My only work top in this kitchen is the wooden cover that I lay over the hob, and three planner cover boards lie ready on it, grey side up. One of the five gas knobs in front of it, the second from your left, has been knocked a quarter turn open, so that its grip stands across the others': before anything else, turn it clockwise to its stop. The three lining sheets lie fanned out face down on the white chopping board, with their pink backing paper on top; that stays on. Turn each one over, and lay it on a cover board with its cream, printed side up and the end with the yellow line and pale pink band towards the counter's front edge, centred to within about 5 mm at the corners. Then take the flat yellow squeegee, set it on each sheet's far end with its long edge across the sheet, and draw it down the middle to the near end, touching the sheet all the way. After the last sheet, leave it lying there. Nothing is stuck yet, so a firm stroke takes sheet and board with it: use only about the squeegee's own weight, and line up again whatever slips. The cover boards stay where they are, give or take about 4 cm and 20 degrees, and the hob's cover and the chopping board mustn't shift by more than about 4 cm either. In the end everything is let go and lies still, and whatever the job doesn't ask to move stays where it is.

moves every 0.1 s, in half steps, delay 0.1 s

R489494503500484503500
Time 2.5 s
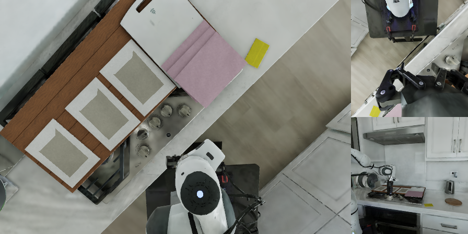C599 R519666188506598481400506500087e547563090

R477490506500468503500
R467484510501454504493
R463480514501448504493
R463476520501444504492
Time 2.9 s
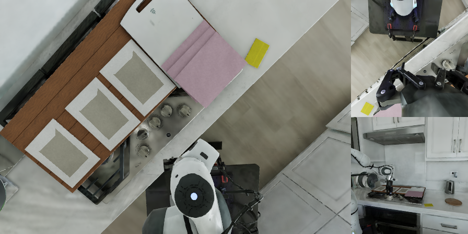C599 R516665188506598482401504486083e547563090

R466476523501444504500
R467476524501442504495
R467476524501442504500
R466476523501442504494
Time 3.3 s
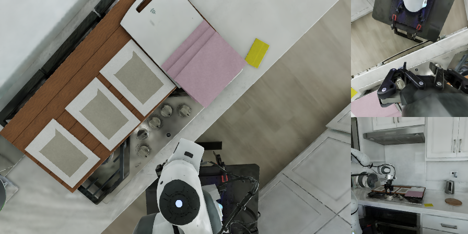C599 R511663189507599485407501463077e548563090

R466476523500442503500
R466478523500442503494
R467478524500442503500
R467478524500442503494
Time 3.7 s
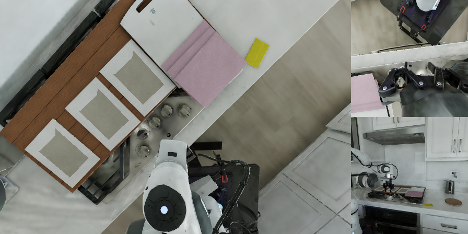C599 R505660190508599488421499438070e548563092

R467480524500442503500
R466480523501442504494
R465482524501442504500
R465482524501442504494
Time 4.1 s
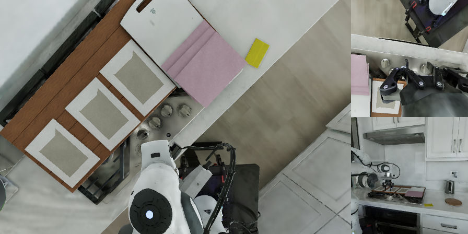C599 R499658192508599491445497417061e547562094

R465484527503444503500
R463486528503444503494
R463488528504442504500
R462488530503442506494
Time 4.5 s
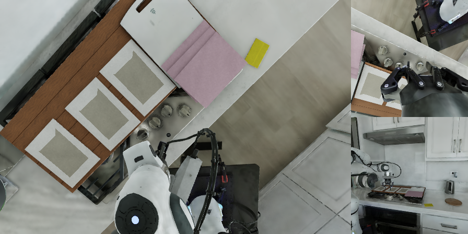C599 R494657193508599493470496405055e547562095

R465488530503442506500
R465490530503442506494
R463490531503442506500
R462492530503442506494
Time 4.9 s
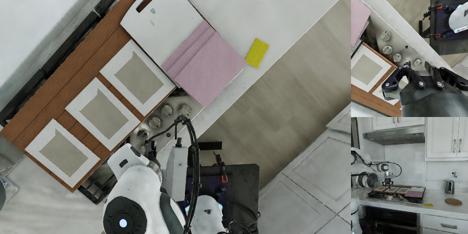C599 R489656194506600496498496400048e546562098

R462492530503444506500
R460492528503444506494
R460492528503444506500
R470492527503458506500
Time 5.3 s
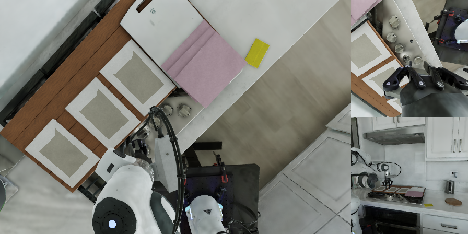C599 R483656196505600498526497403041e545562100

R472494525503462506500
R474494525501464504500
R473492524501464504500
R479492521501474504500
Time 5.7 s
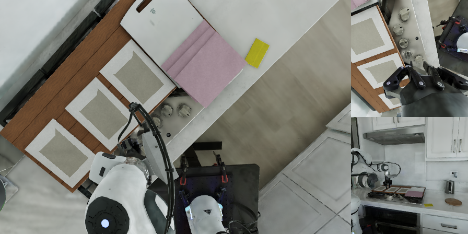C599 R480656197503600499544497410039e544563102

R477492520501476504493
R477492520503474506493
R474492520503470506500
R474492520503470506500
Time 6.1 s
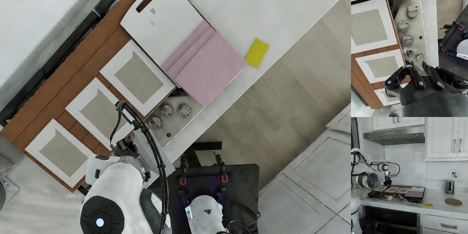C599 R478656198502600499554498416032e543563103

R479492518501478504500
R483492517501488504500
R487494516500492503500
R490494516500496503500
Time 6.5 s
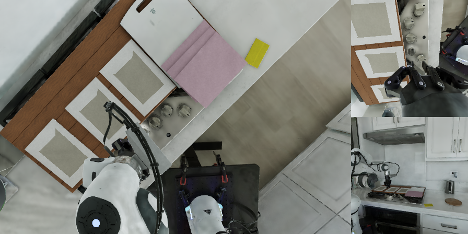C599 R476655199502600500562499421032e543563104

R491494514
R491492514
R491492511
R493496507
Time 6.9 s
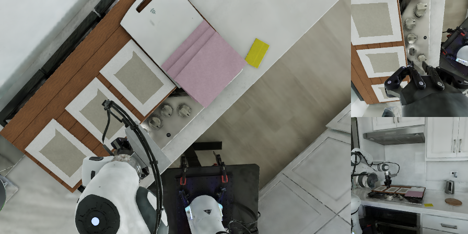C599 R476655200501600500563499422032e543563104

R496498501
hold
hold
hold
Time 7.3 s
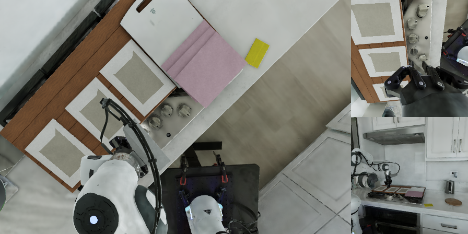C599 R475655201501600500563500422032e542563106

hold
R506528503
R511558509500502503500
R516580513
R520592511501504501500
R521586510
R518572507
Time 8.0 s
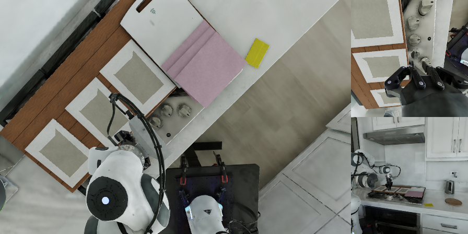C599 R476665203500600500562500422032e541563109

R517558506
R516540504
R514532503
R513528501503502500500
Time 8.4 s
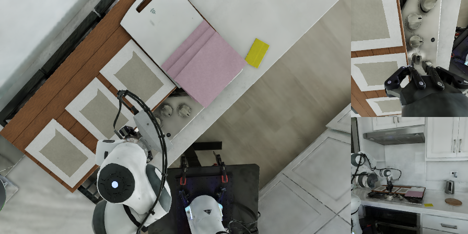C599 R477673204499600499561500421032e540564112

R513528499
R513528499
R511528497
R511526497
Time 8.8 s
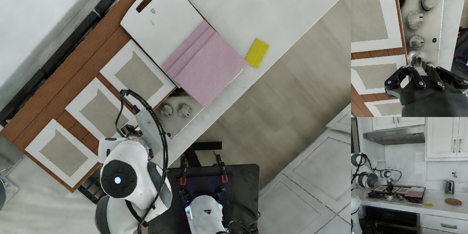C599 R477676204499600499561500421032e539564113

R511524497
R511518497
R510512499
R510508499503500500469
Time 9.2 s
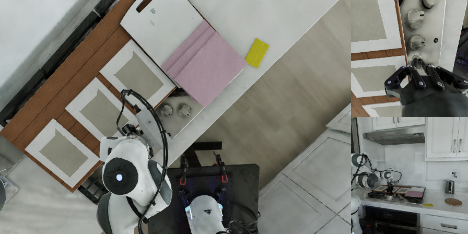C599 R477678204499600499561500421032e539565114

R510508499503500500469
R511506497503500500472
R508506500506500500481
R508506503506500500484
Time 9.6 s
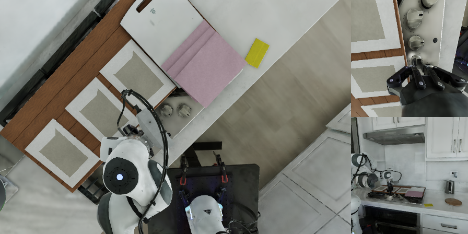C599 R478679204499600498561499421016e539565114

R508506503506500500484
R508506503503500500484
R508506503
R508506503
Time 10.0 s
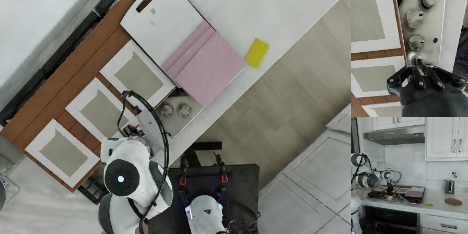C599 R478679204499600499561500421016e539565114

R508506503
R508506503
R508506503501534499490
R508506503501570499490
R508506503501598499490
R508506503501610499490
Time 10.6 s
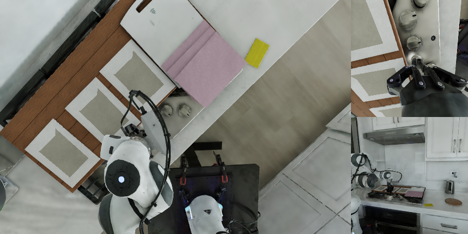C599 R477679204499600500545501411016e539564114

R508506500500616497490
R508506500500618497490
R510506499500618497490
R510506499500618497490
